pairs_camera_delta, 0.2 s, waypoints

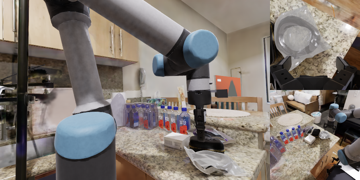R 231 157 455, 5 100 -3, -46 0 -89, 85. Camera 280, -4 -100 2

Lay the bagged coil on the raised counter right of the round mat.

position x=-1 y=+17 z=-4 rotation rx=+0.1 ry=+1.4 rz=+0.4
